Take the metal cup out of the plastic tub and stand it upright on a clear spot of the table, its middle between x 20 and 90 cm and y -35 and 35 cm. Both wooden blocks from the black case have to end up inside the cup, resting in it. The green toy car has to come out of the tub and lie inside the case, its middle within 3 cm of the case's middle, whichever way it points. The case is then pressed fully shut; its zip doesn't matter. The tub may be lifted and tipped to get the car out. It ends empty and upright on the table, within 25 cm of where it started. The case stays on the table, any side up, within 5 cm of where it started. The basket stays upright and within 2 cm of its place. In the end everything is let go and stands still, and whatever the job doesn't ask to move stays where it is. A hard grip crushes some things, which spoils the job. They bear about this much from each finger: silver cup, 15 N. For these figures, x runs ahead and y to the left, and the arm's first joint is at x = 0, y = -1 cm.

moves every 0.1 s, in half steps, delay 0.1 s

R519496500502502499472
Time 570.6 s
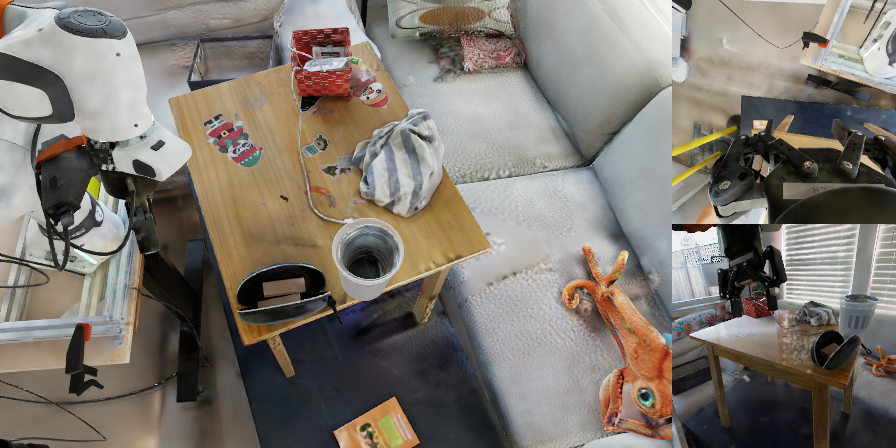C563 R421673331490594468458525587088e309601371

R539492501504504499472
R588482499509510496475
R633474501514516496485
R668470500518522495493
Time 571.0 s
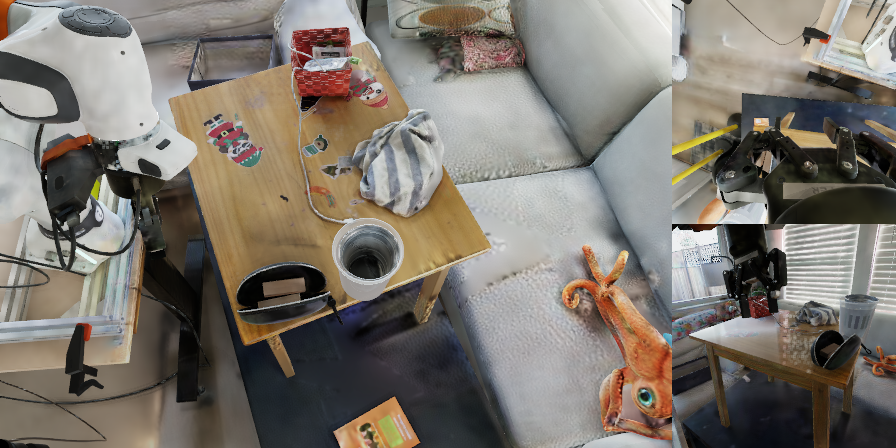C563 R427671331493595470460524589060e316598371

R686468500519524497500
R696470496521526498500
R699470496521526498500
R700468495521524496500
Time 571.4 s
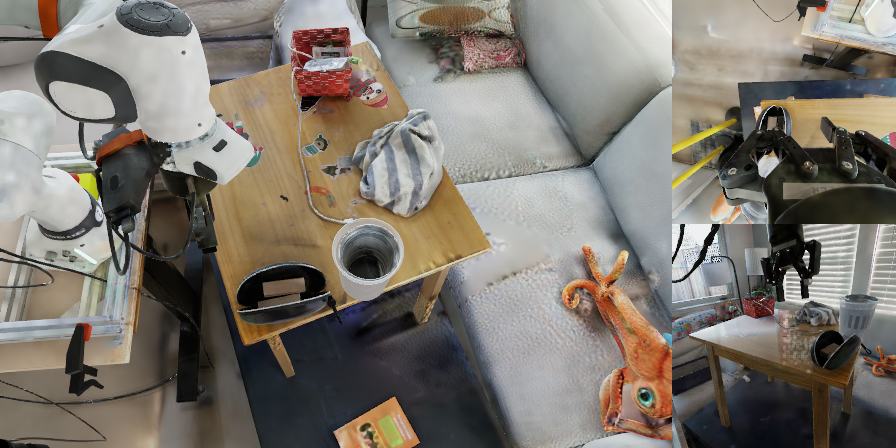C563 R452666331494598481470517594061e338591368

R698466495520524494500
R696462496518524495500
R693460495518522495500
R688460498518522495500
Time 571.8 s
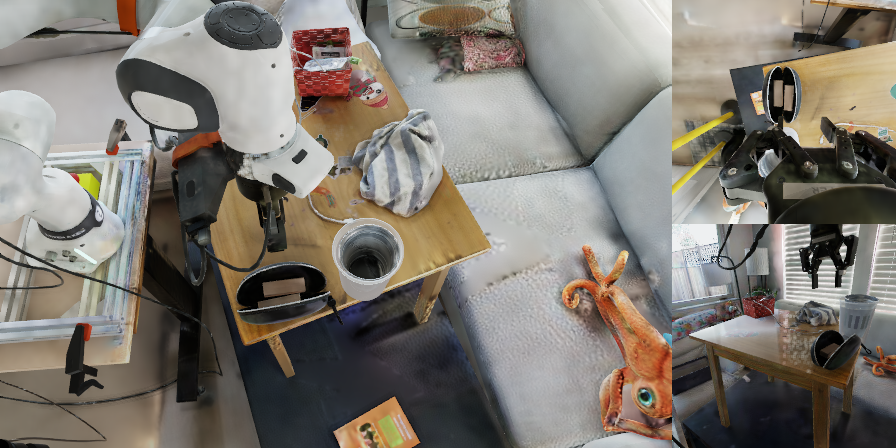C563 R475663331497599489480510597061e361590367

R685462498517522496500
R654468497515518497500
R624474495512514500500
R579482493508510502500
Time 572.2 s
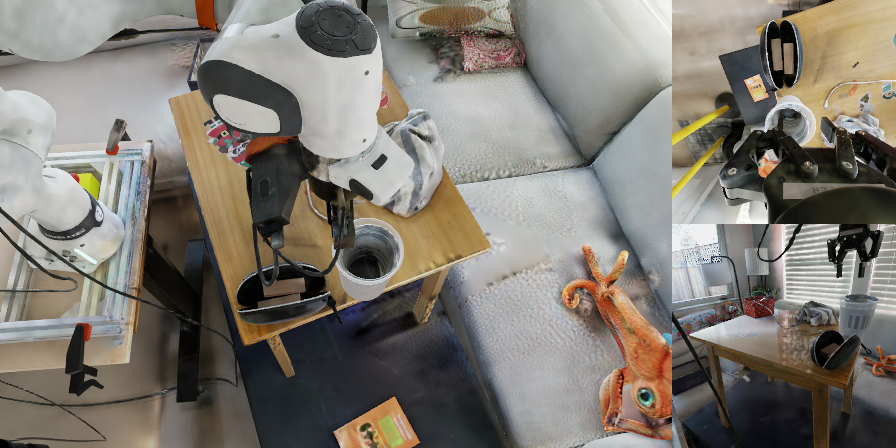C563 R501658332501600498489502599061e384597366

R546484494506506501500
R523484495504506502500
R509484499504504502500
R504486499
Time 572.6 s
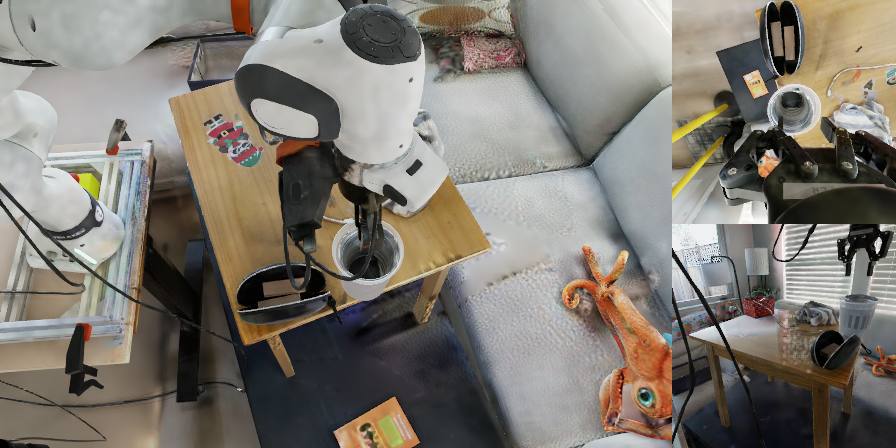C563 R506658331500600498490502599061e391600365

R503488501
R504492499
R504498499
hold
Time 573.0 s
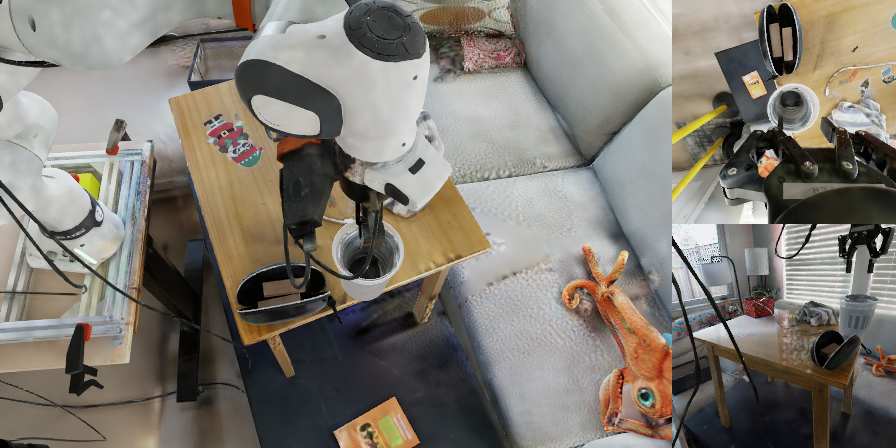C563 R507656331500600500491500600061e393601364

hold
hold
hold
hold
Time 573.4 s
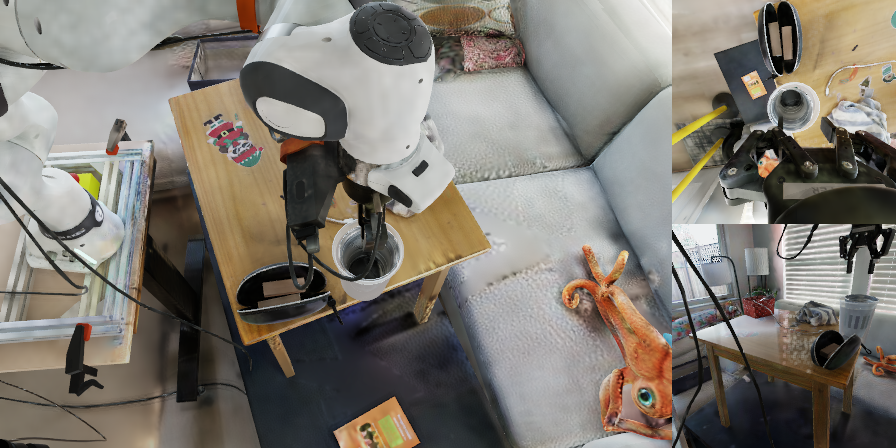C563 R507657331499600500492500600061e394602364

R497498499
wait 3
R499512498500502500500
R501526497
R506558491500506500500
R512588485499508498500
R515600486501506497500
R511598488
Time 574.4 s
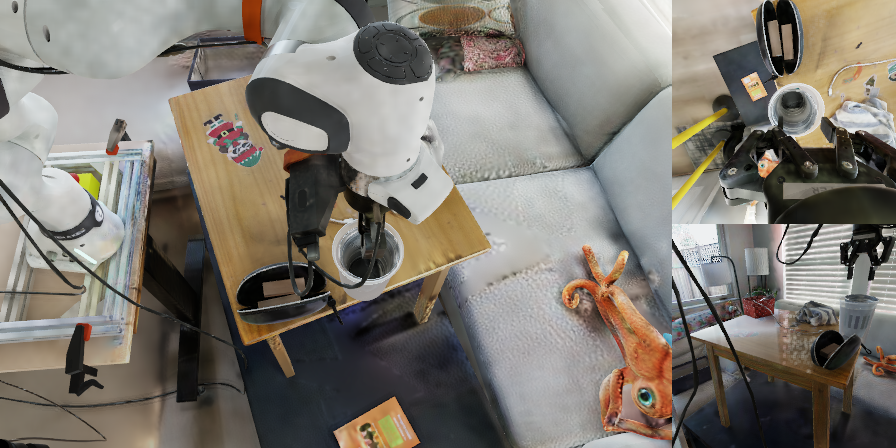C563 R508665329498600500495500600061e394602364

R506580494
R503564498
R501550502
R501544502
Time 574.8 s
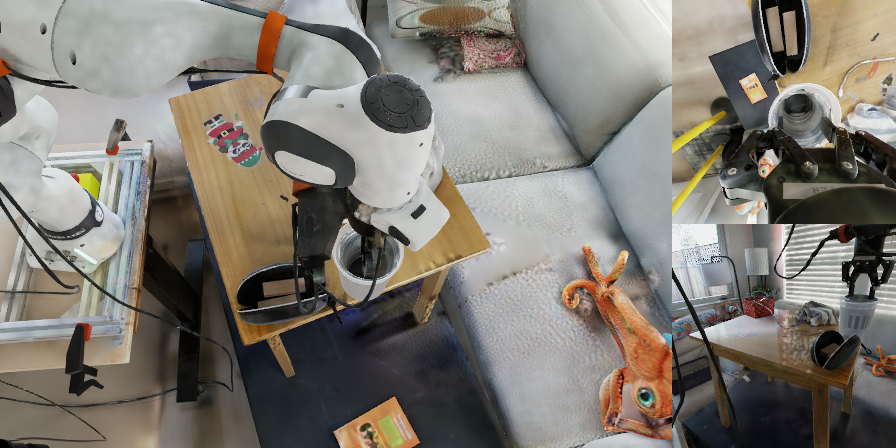C563 R509675328498600501496499600061e396603364

R502536503
R501530504
R501522504
R501520504
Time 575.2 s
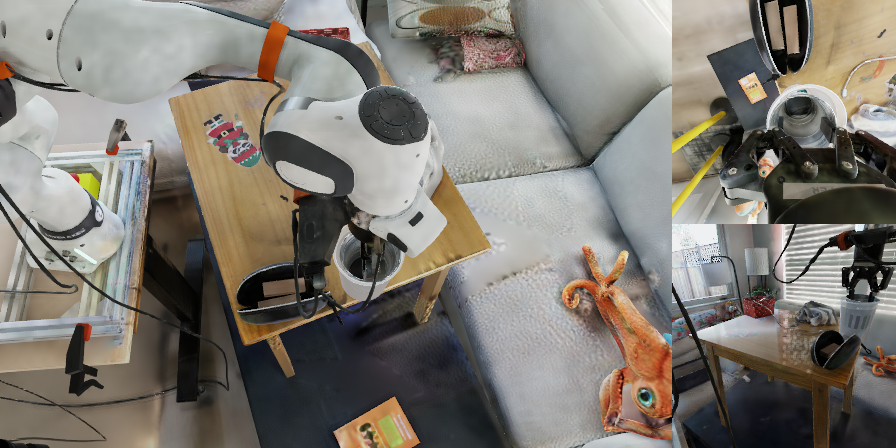C563 R509678328498600501496499600060e396603364

R499520506
R499520506
R498518504
R498518504
R496518505
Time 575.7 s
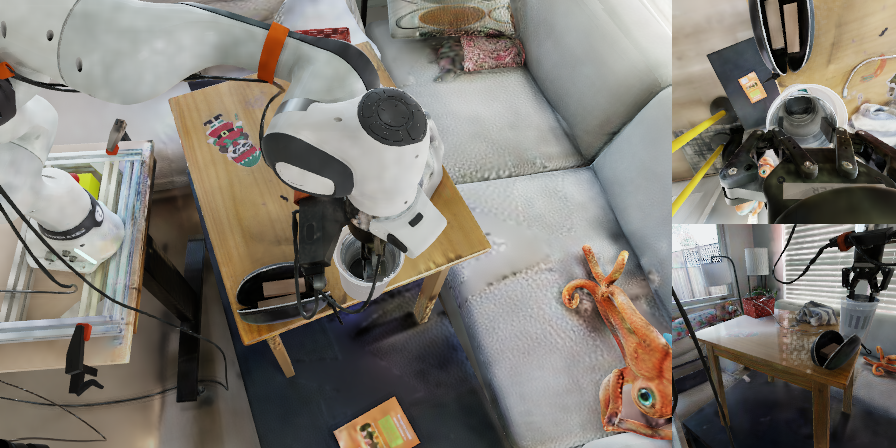C563 R509678328499600501496499600060e395603364

R496516505
R496516505
R496514505
R495514503
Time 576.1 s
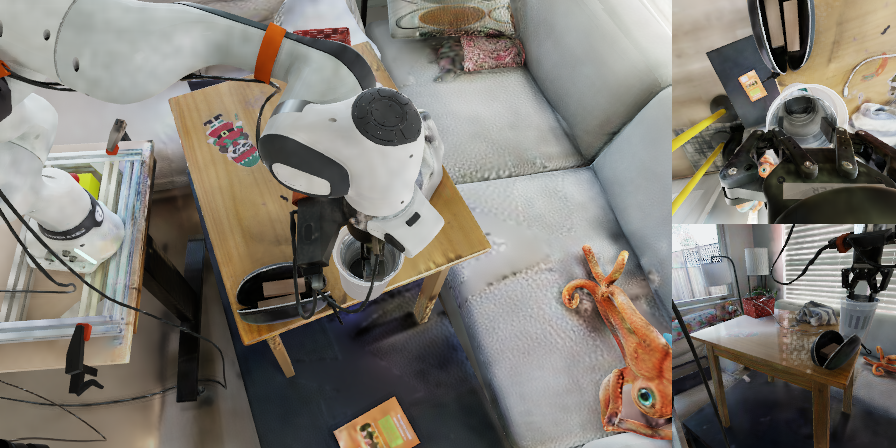C563 R509679328501600501496499600060e394602364

R497514502
R497514502
R497514502
R497514502
R497512502
R497514502
R497514502
R497514502
R495496503
R495480503498500501500
R491438504
R489396505
R483346507497500499500
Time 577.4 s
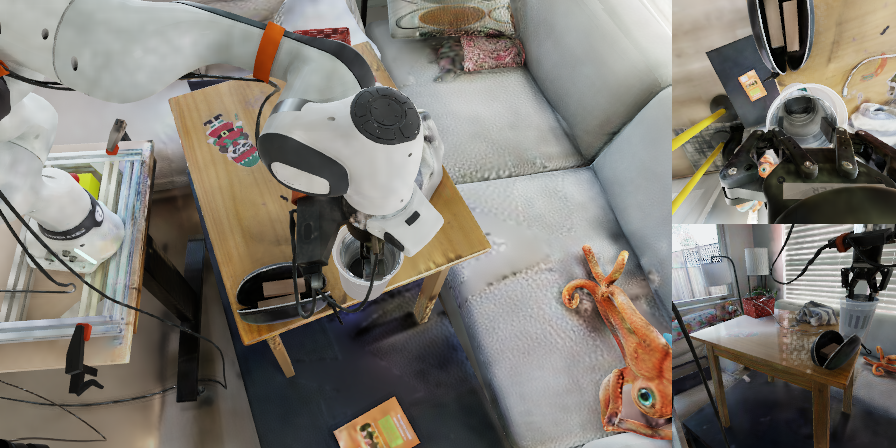C563 R509676329501600501496499600060e393602364

R480312506
R473306510496498498500
R468314514496496498500
R448368544493482500500
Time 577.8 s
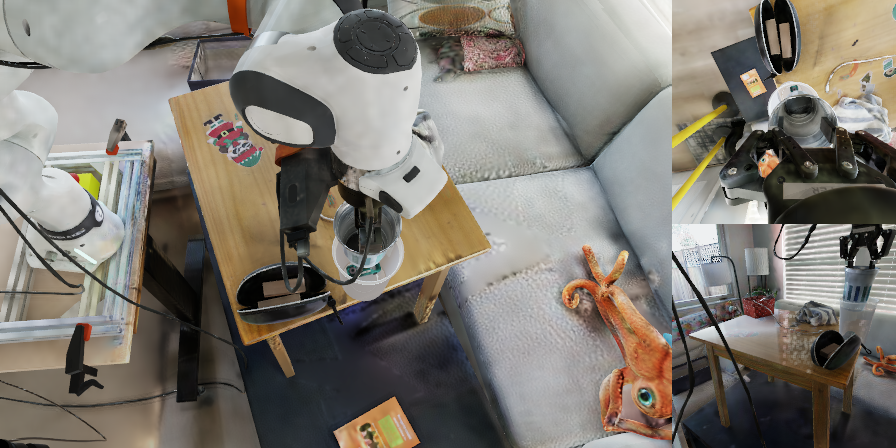C563 R506650331504600502495499600060e389599365

R430418575492470503500
R408468608491454504500
R390496627490446507500
R377512633489442505500
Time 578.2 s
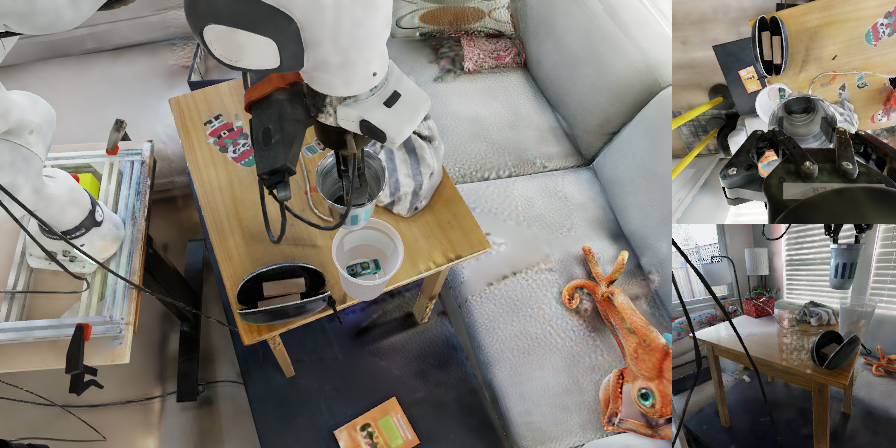C563 R499642343503600501481500598060e382596367

R375514630489440502500
R373520627490440499500
R373524624491438497500
R379532622489438495500
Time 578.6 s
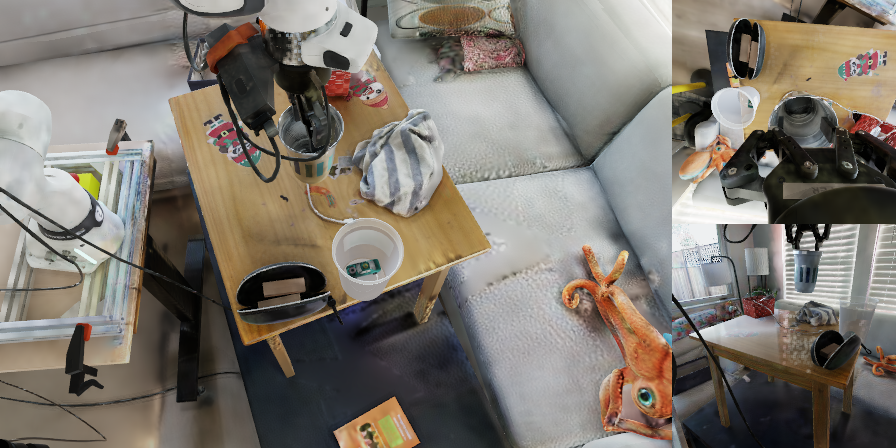C563 R481645369500600500451500587060e363590370

R384538622489438495500
R388542621489438495500
R394544620488438493500
R401548615488442493500
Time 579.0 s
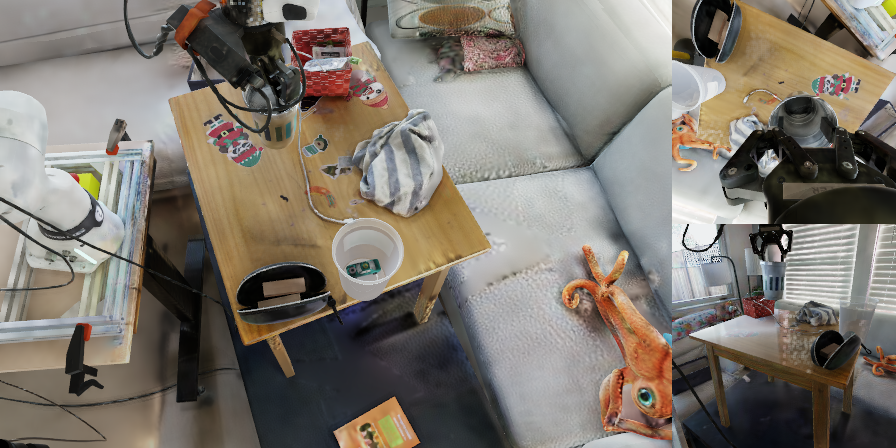C563 R465653392501600498427502568060e347589371

R406552612490444492500
R421576590493458493500
R433598573493470493500
R453594545497482495500
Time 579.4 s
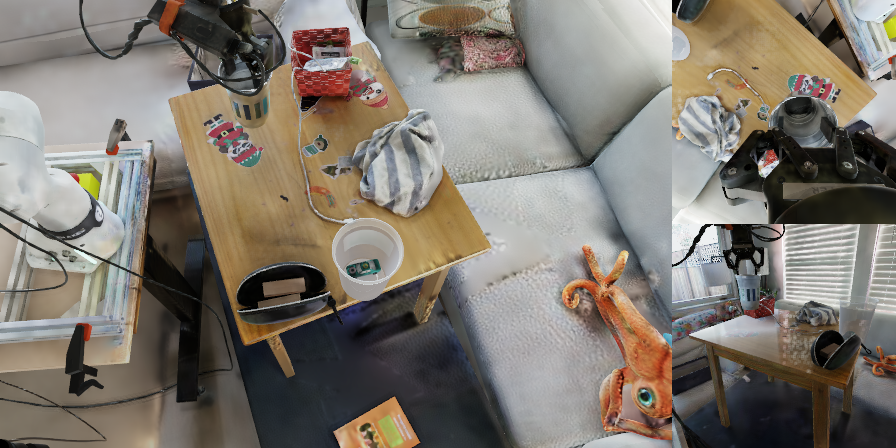C563 R452665410503600495413505550060e339590370

R468578528497492495500
R486540512
R496508505
R504486502
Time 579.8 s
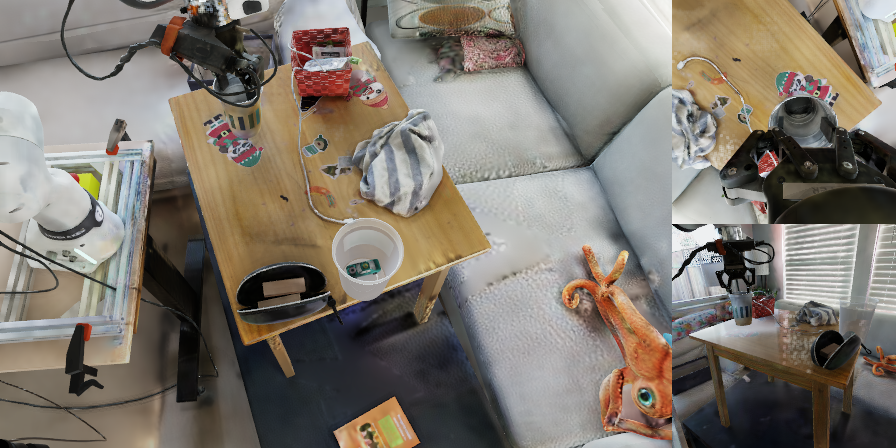C563 R447677413503600494412505546060e337591370

R506478501
R506478501
R504480502
R504486502
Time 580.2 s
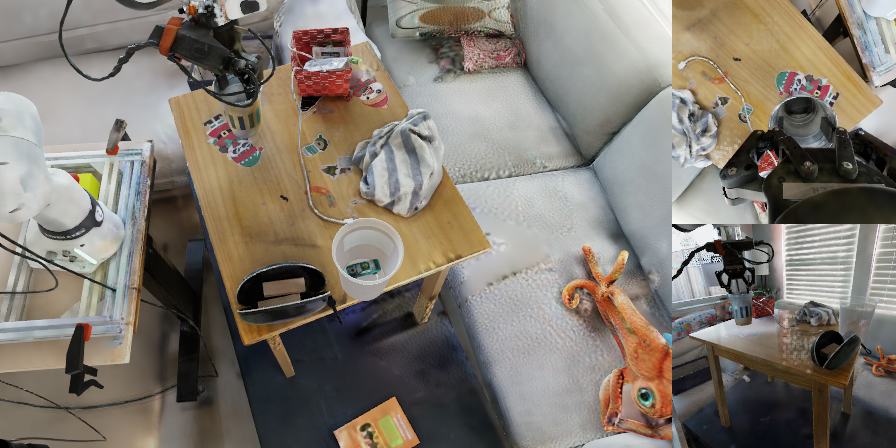C563 R447676414505600494412507547060e335591369

R504492502
R503498501
hold
hold
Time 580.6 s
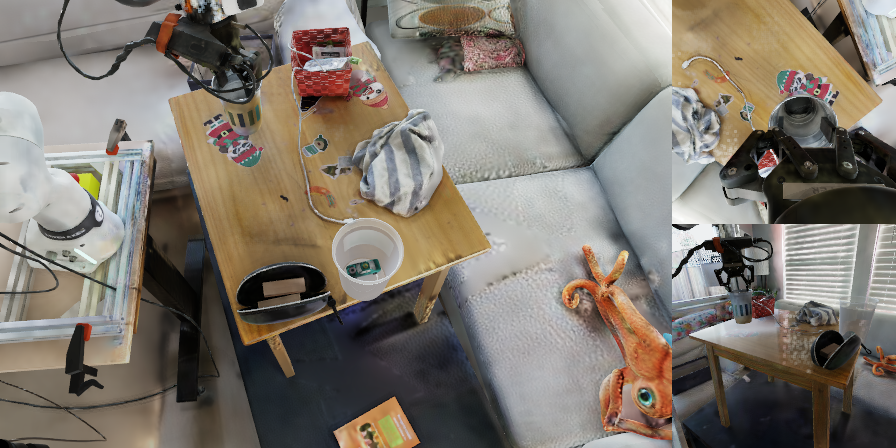C563 R448675414506600495412508547060e335591369

hold
hold
hold
hold
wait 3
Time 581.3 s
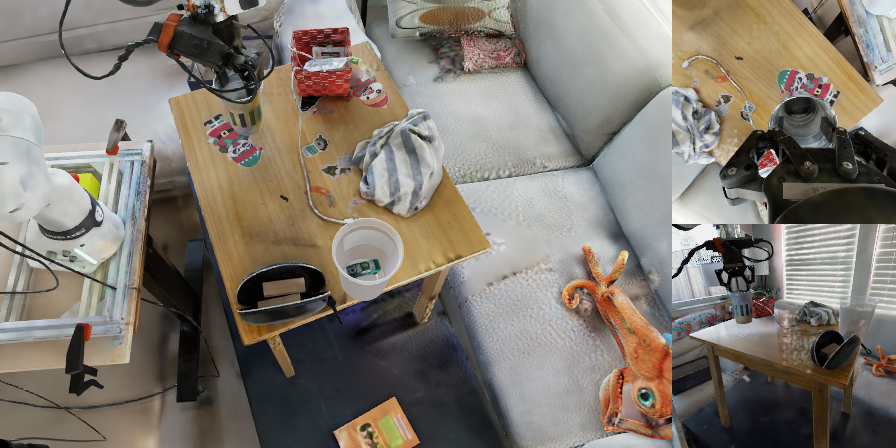C563 R448675414505600494412508547060e335591369

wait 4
R500508500
R500516500
R500532500
R500546500
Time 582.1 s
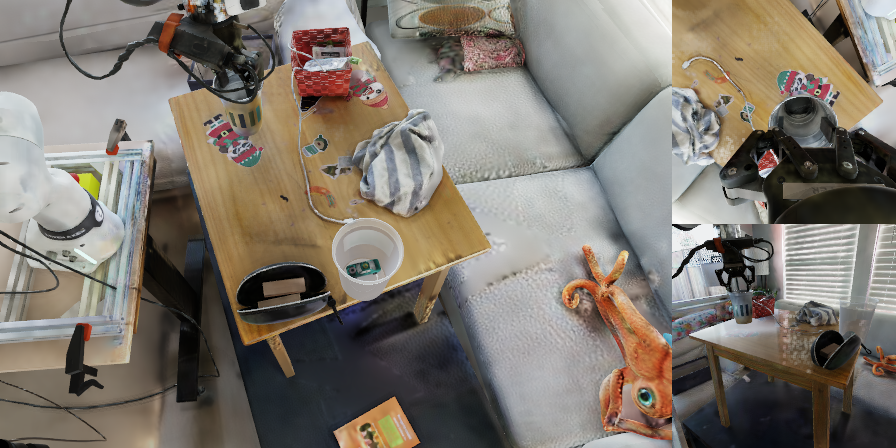C563 R448675414505600494412507547060e336591369

R500550500
R503550501
R503540501
R503530501
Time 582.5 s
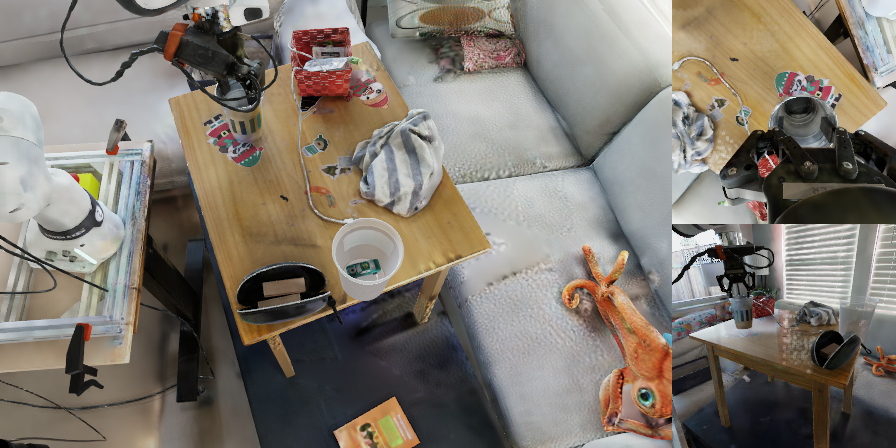C563 R448682414503600493412506547060e338590370

R503520501
R503514501
R503510501
R503510501
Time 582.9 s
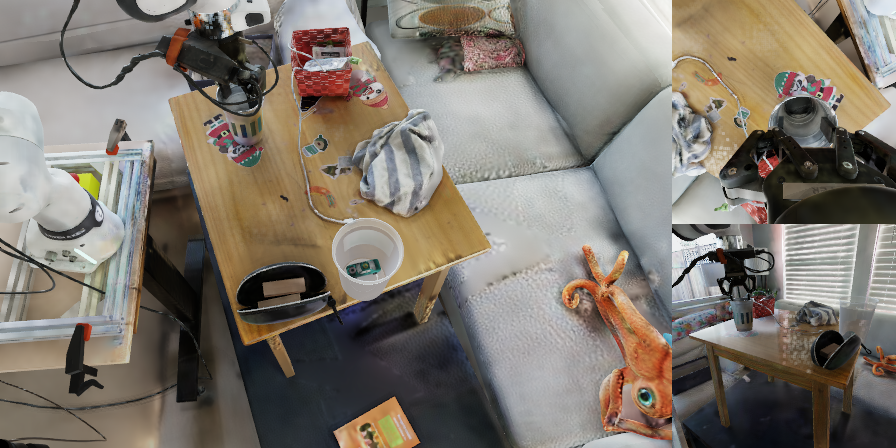C563 R448683414503600493412506547060e338590370

R500508500
R497506499
R497506499
R496506498
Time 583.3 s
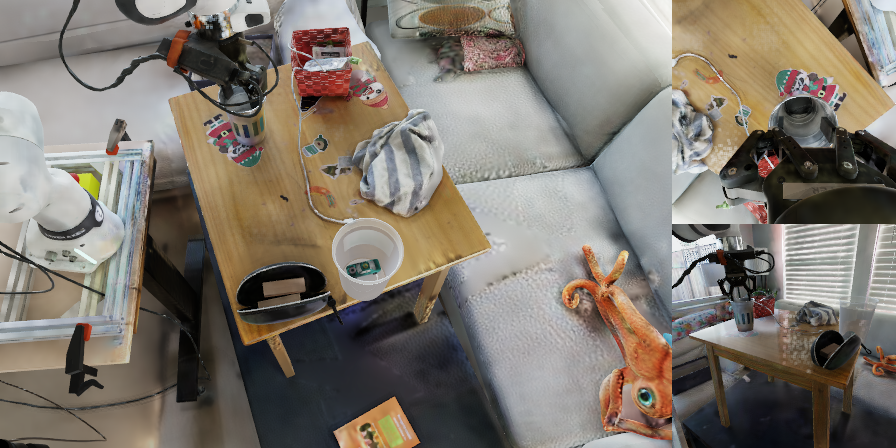C563 R448683414505600494412508547060e338590370

R497504499
R497504499
R497504499
R497504499
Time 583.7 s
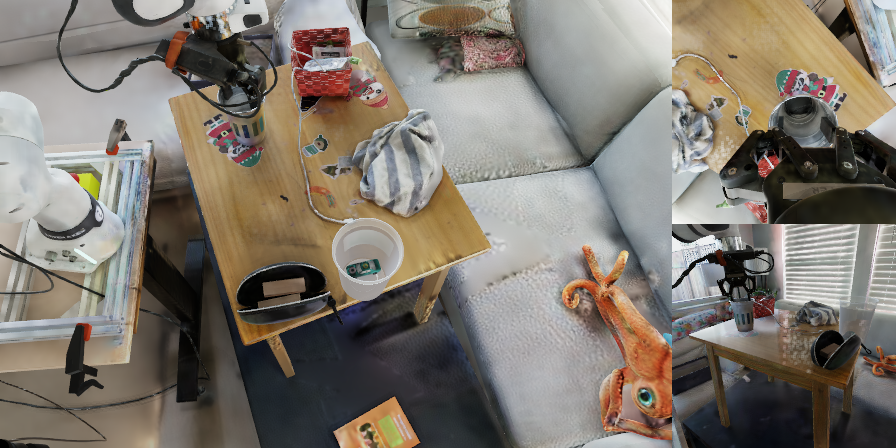C563 R448684414506600494412508547060e337590370

R497504499
R498504501
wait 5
R498504501501500502473
R498504501501500502473
R500502500501500502475
R508492504502500499484
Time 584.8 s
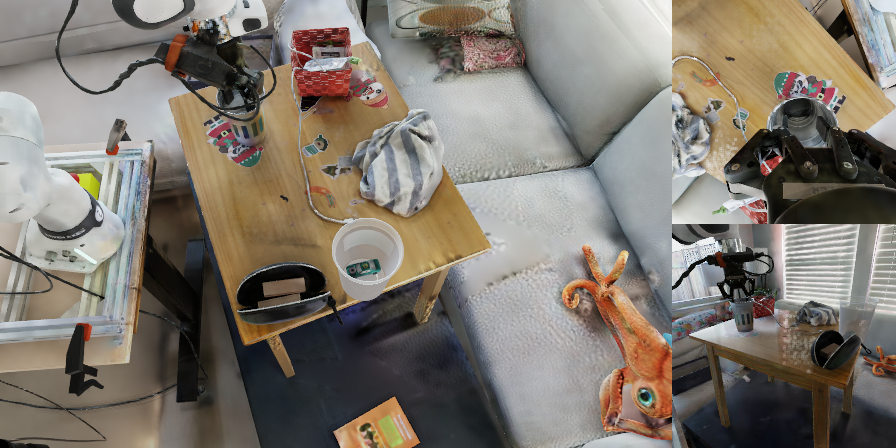C563 R447685413505600493412507547044e337590370

R509486506502500499494
R500500500
R500500500
hold
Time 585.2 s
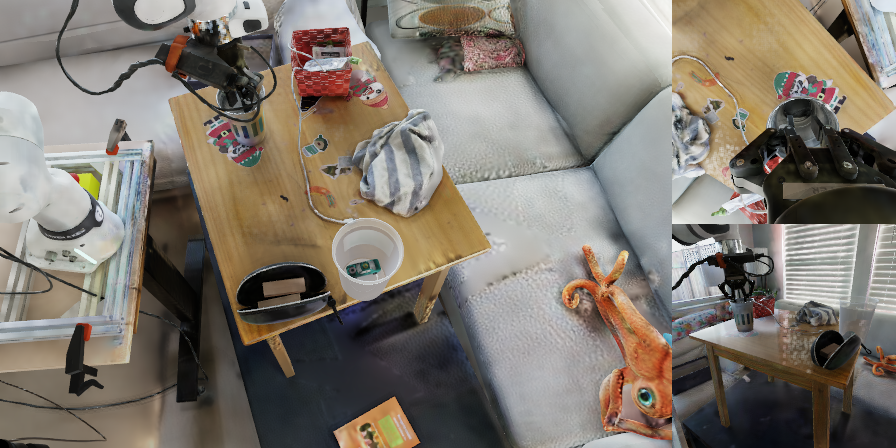C563 R447686413505600494412507547033e337591370

hold
R500478500
R500456500
R500410493
R499370484501498502500
R508378440504488502500
R520402399506478501500
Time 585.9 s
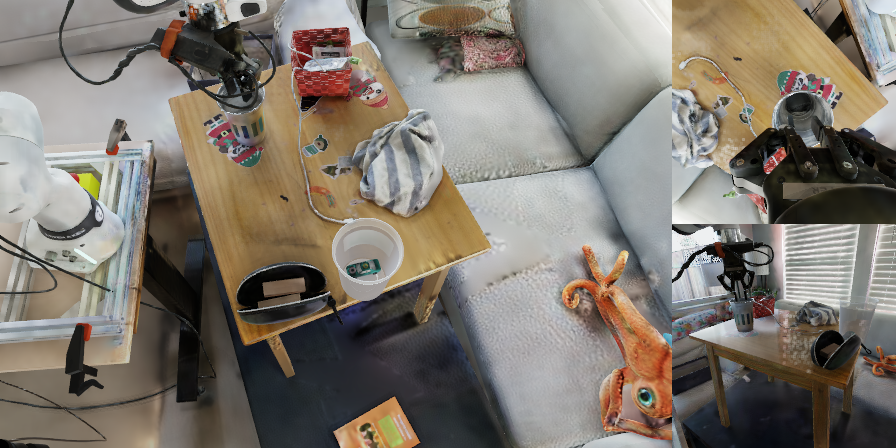C563 R449673413506600494412508546033e335591368

R529444354509468503500
R534474327508462504500
R538492317508460504500
R538500317508458504500
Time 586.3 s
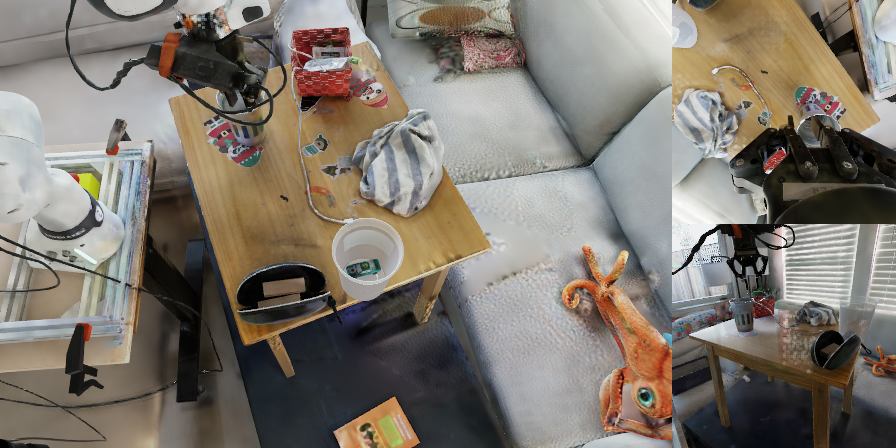C563 R454666394507600500407507535033e333592365

R539510326509456503500
R545518332509456503500
R550528333509456503500
R557534331508458504500
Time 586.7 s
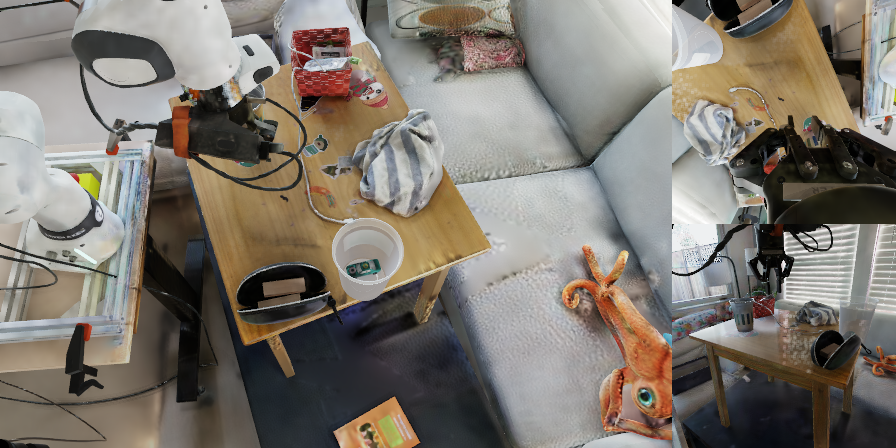C563 R459669364505600508401504514033e337591361

R558536330508458504500
R561538331508458504500
R562536332511458505500
R565536333512458507500
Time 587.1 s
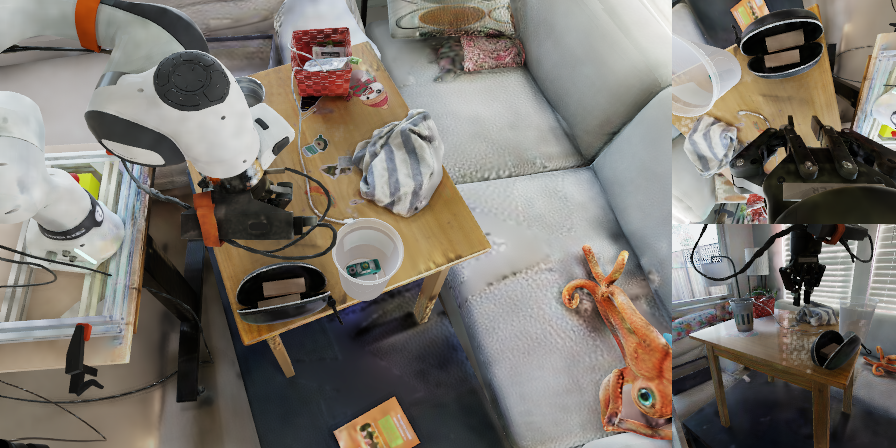C563 R465675338502599513400503495033e349591360

R555528361510464508500
R545522389505470508500
R533510438503478508500
R522500471503484505500
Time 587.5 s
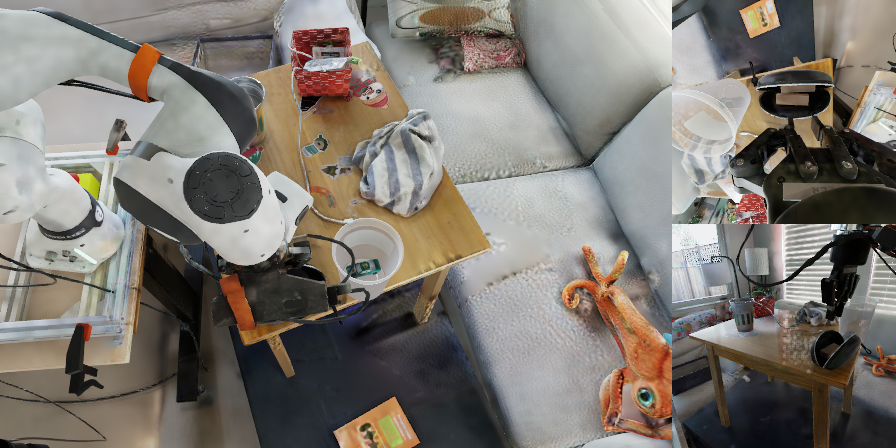C563 R472680320498599515402501482033e365591362

R513492491505490504500
R503488498506494501500
R499486498506494501500
R496488498506496501500
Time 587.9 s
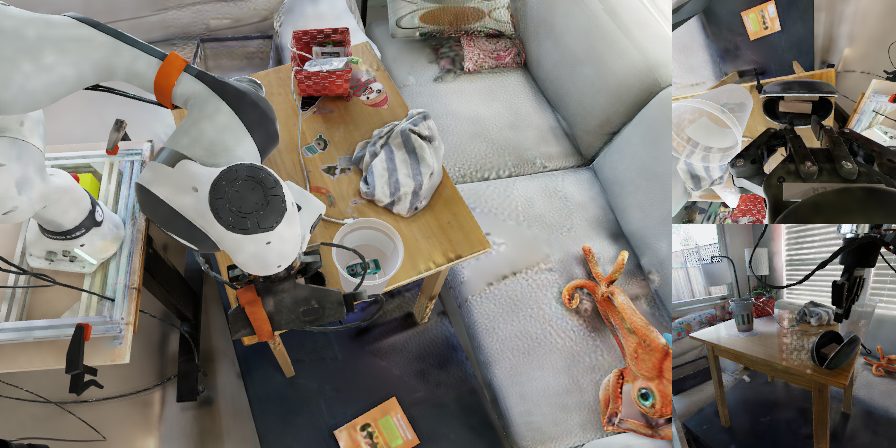C563 R473681319497599515402500479033e370592363

R498490497506496501500
R499496496
hold
hold
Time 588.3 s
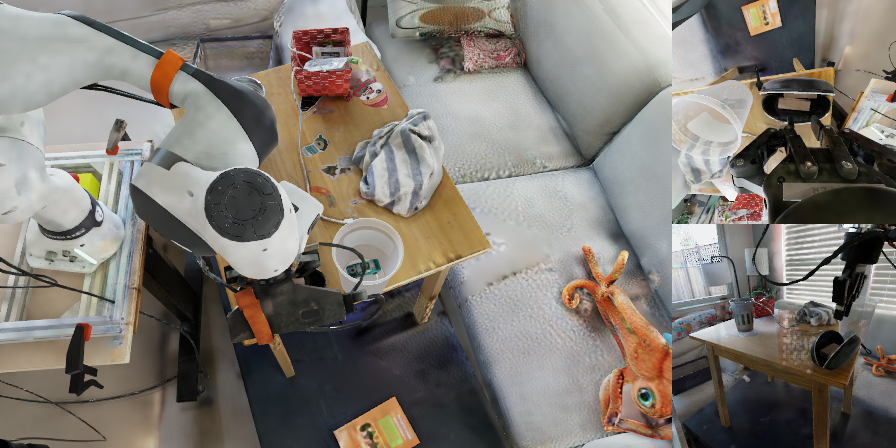C563 R473679318496598517403500477033e371592362

hold
hold
hold
hold
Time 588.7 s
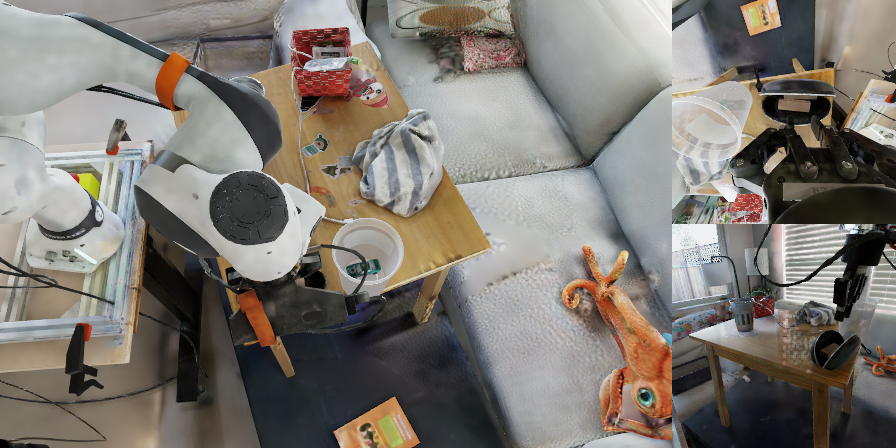C563 R473680318495598517403499477033e372593363

hold
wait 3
R498506504500504500540
R497516507500508500540
R496542512500514500540
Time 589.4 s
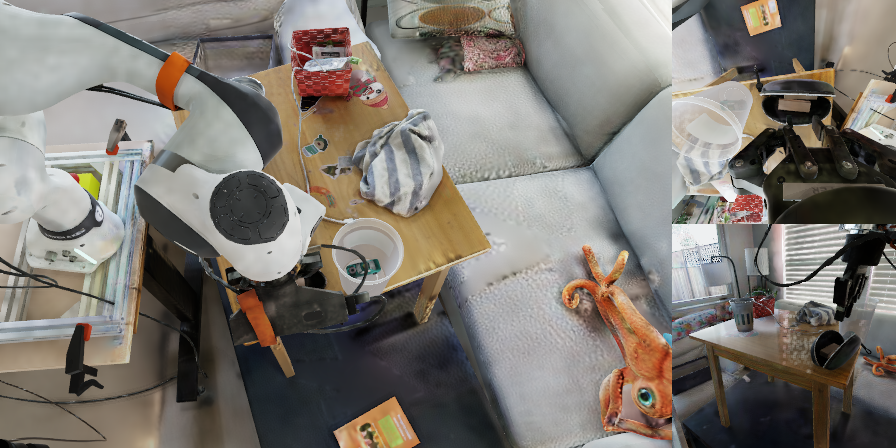C563 R473680318496598517403499477045e372593363

R494566516500518500540
R496590519499518498536
R499602520499514498527
R501604523498510497518
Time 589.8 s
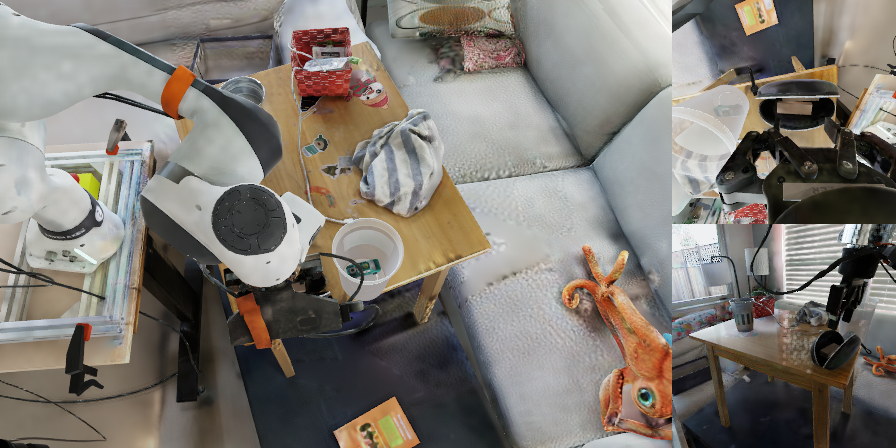C563 R472689320496598518401499483078e373593363

R501600523498506497510
R502586521496504498500
R502572518
R503552512
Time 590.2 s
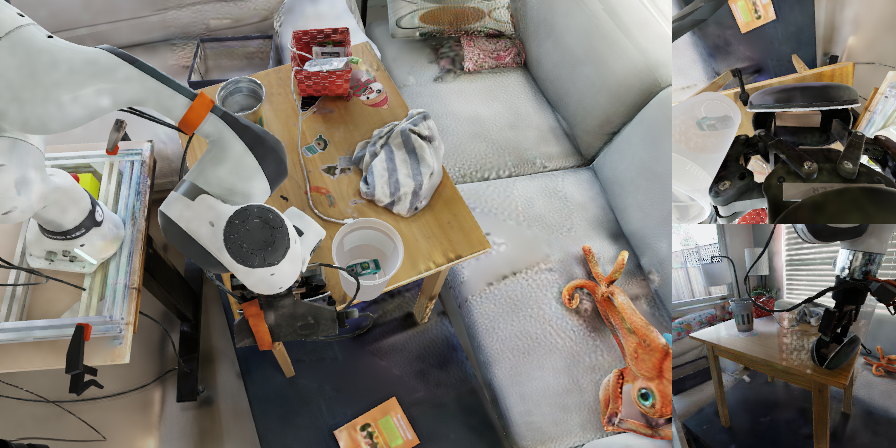C563 R472702322495598518401498485088e375594364

R504538509
R504524507
R503516505
R503510505
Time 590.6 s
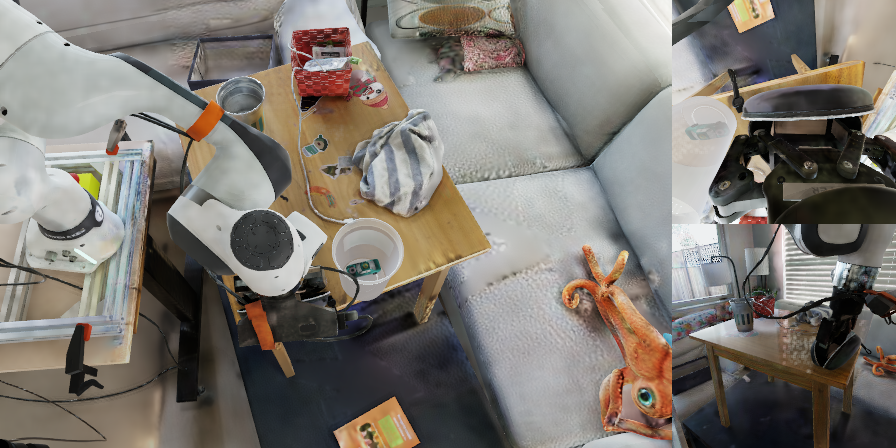C563 R472705323495598518401498486088e377594364

R503510505
R503510505
R503510505
R502508506
R499504506
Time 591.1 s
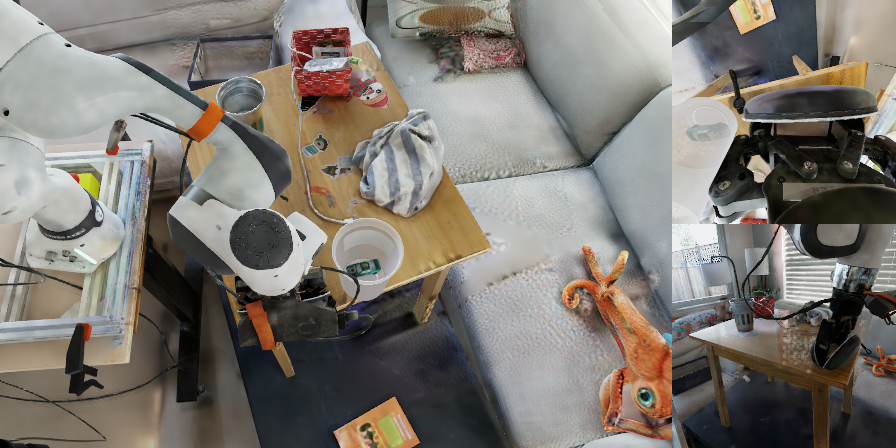C563 R472706323496599517401499486088e377594364

R498500504
R498496501
R498494501
R498494501
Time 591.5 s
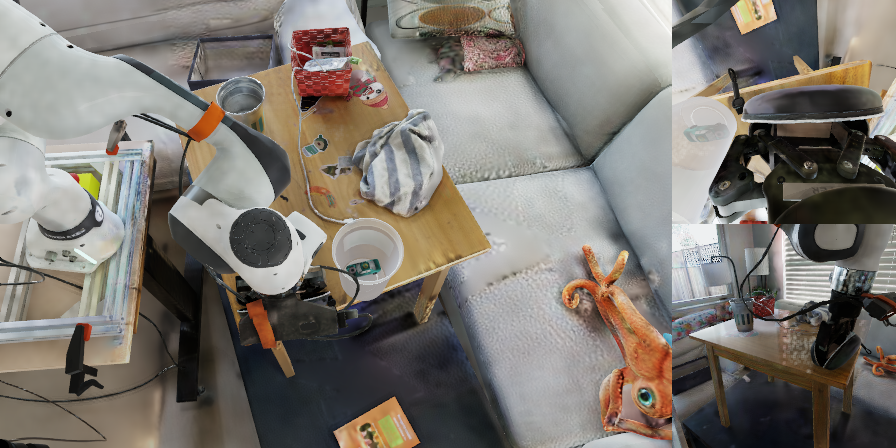C563 R472707323497599516401499485088e377594364

R498496501
hold
hold
R499502498500500500472
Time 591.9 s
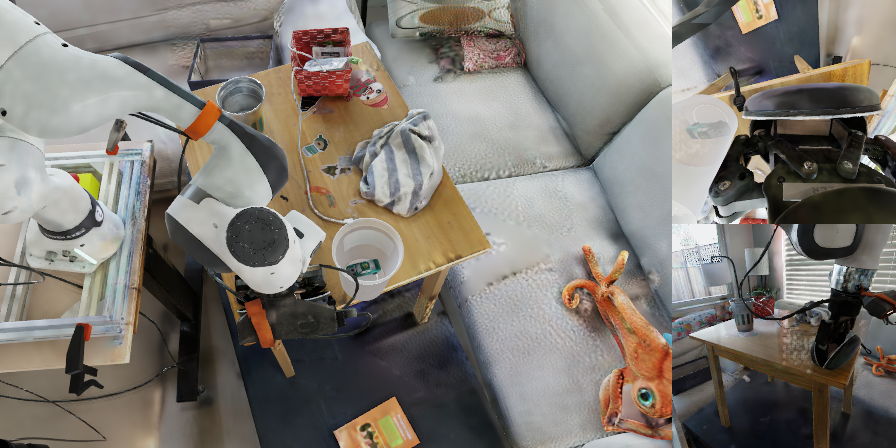C563 R472706324498599517401500486088e376594364

R499502498500500500472
R499502498500500500475
R500502500500500500485
R500502500500500500485
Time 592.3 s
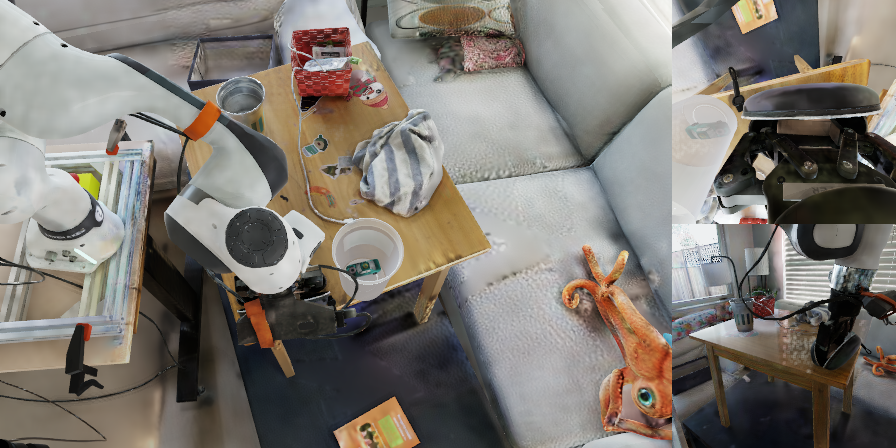C563 R472706323498599517401500486075e375593364

R500502500500500500485
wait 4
R501488497
R501476494
R502436489
R502398482
R498358479
R493332478498498504490
R472358516492486503490
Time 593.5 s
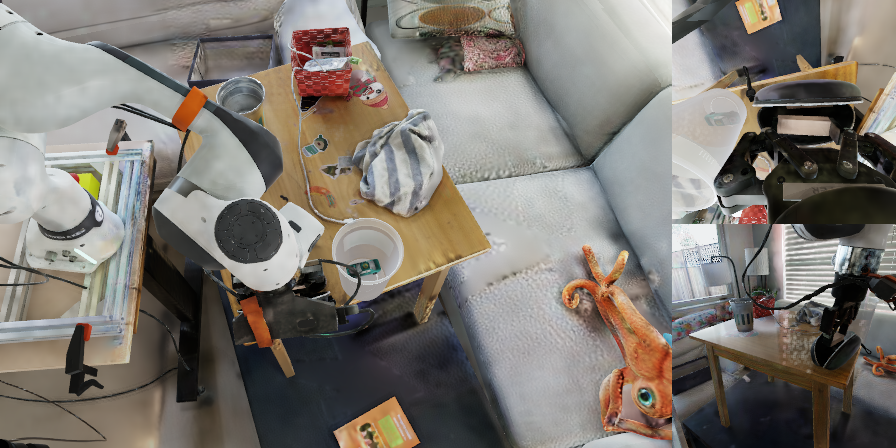C563 R473691322500598518401503484075e370592363

R453394552489476502490
R431450596486464500490
R417490624484456498490
R409538631484448494490
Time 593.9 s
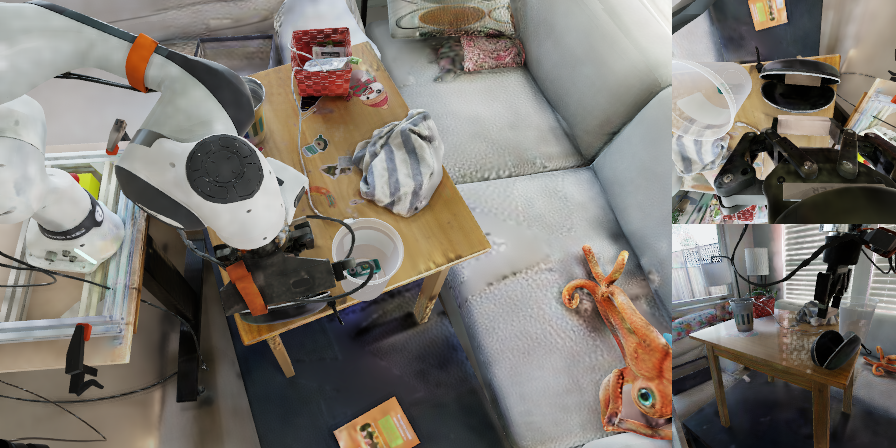C563 R467679332498599513406503466075e357591361

R410572626485444488490
R418596612486442485490
R423608601487442484490
R442608572491456487490
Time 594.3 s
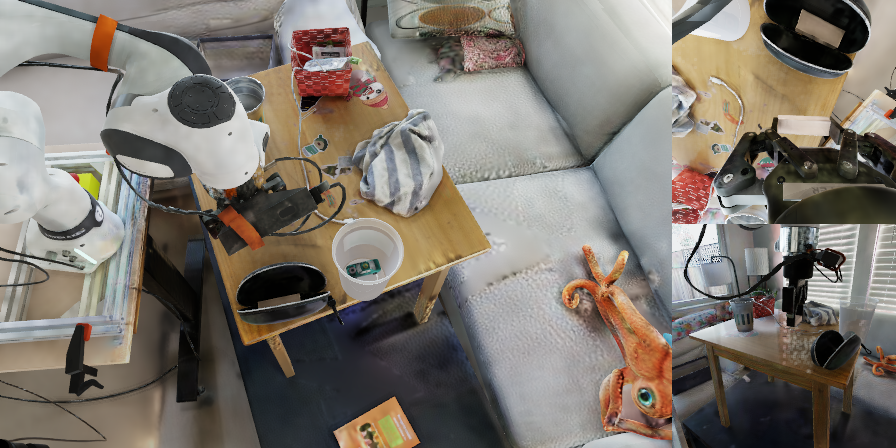C563 R457691350501600506420504440075e343591360

R459602546496468491490
R477584520497482495490
R489568502498490497490
R500546493
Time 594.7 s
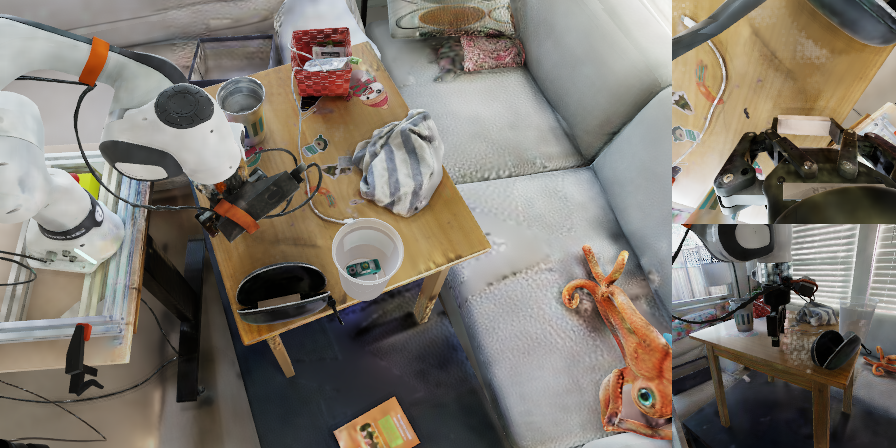C563 R451706357504600506428507431075e339591359

R505532489
R508518490
R508510490
R508506490
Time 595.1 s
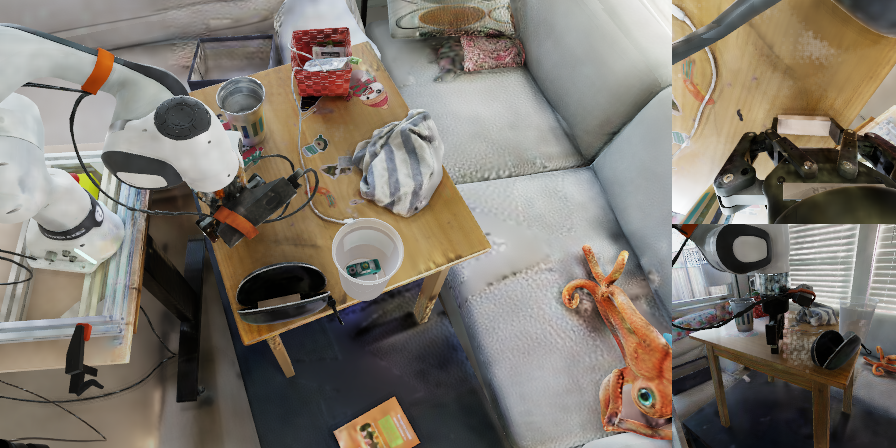C563 R451709357505600506429508430075e340591358

R508504490
R506504491
R506504491
R504504492
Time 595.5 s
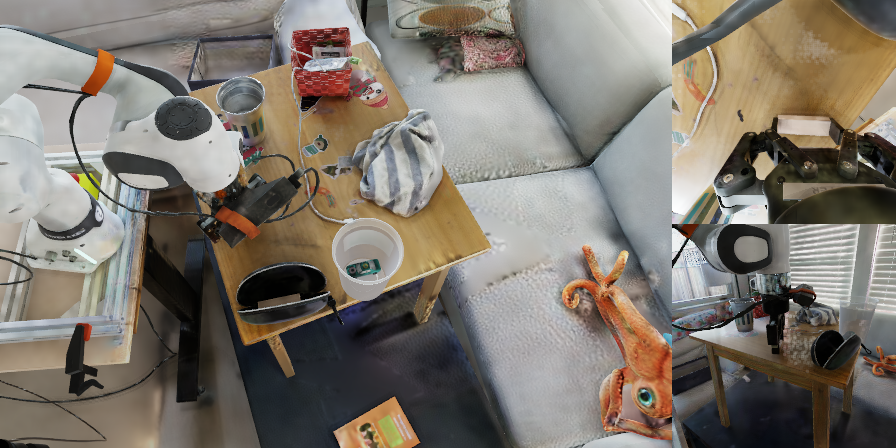C563 R451709357505600505430508429075e340591358

R503504493
R501504494
R501504497
R501506497
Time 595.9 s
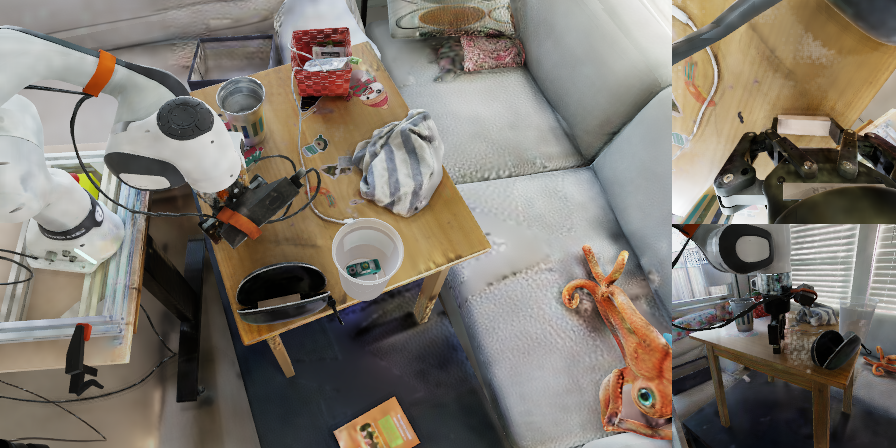C563 R452709356505600505430507429075e341591358

R499504498
R499504498
R497504499
R497504499
R497504499
R497504499
R497504499
R497504499
R497504499498502501514
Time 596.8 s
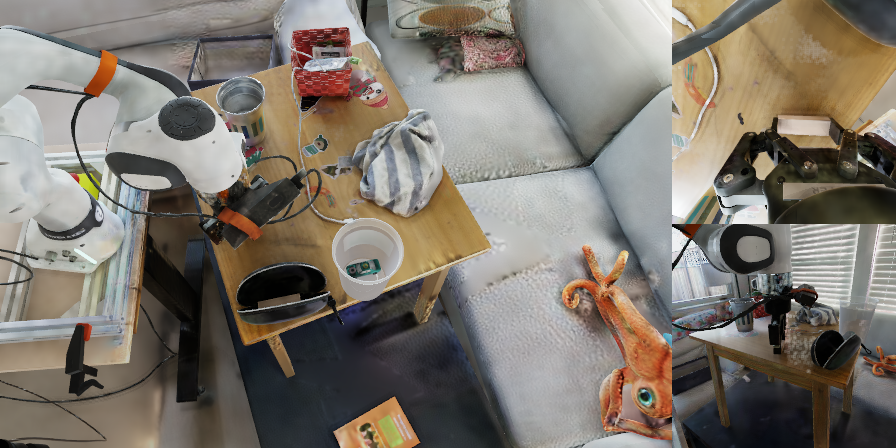C563 R452709356505600505430507429075e342591358

R497504499498502501513
R497504499498502501513
R499500503500502500506
R502490503
